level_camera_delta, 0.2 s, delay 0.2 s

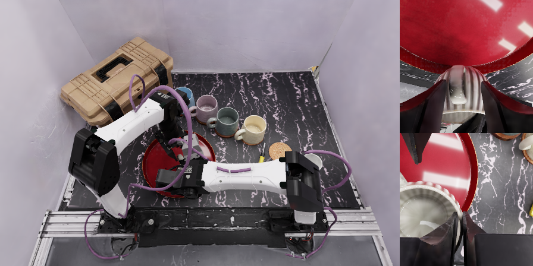R -11 720 295, 7 61 79, 95 -27 12, 7. L -92 731 348, 5 100 -7, 82 0 58, 42. Camera 852, -2 86 51, 100 3 0

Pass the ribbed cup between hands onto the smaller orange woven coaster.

R499497505503502501493 L499491500500498500499
